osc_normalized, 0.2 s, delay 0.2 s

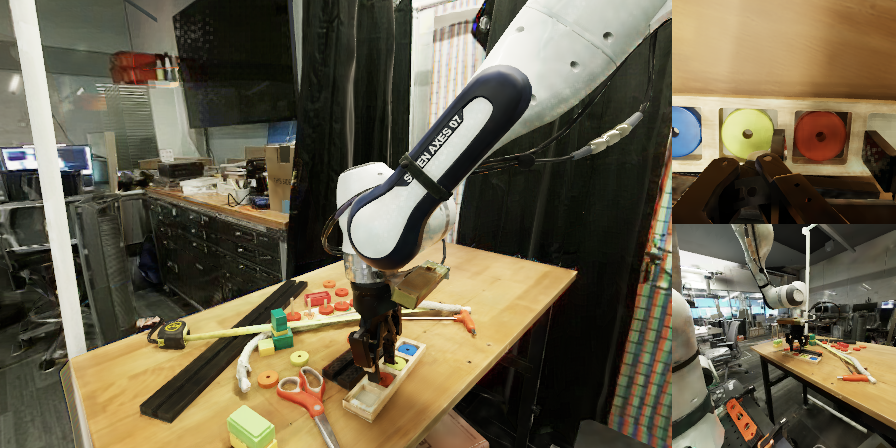R 456 68 33, -13 -2 -99, -19 98 1, 50. Camera 133 473 423, 70 -66 -25, -69 -72 -3

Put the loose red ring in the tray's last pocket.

[0.236, -0.151, 0.107, 0.010, -0.028, -0.005, -0.22]
